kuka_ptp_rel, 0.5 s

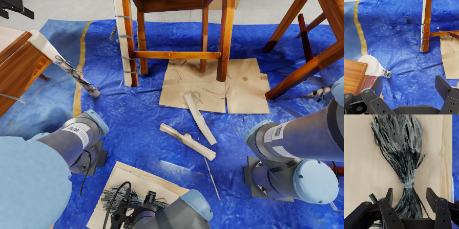R joints 37 -104 -126 -29 79 46, -158 78 188, 4 26 -97, 98 -18 -1, 60. L joints -45 -55 -110 -85 69 41, 378 484 567, 48 -3 -88, -3 -100 2, 88. Camera -12 -47 812, 37 9 -92, 11 -99 -5

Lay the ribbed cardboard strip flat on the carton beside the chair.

R: PTP_REL {A1 -2.58, A2 9.88, A3 -6.66, A4 -5.22, A5 0.31, A6 5.04}
R: GRIP(87.6)
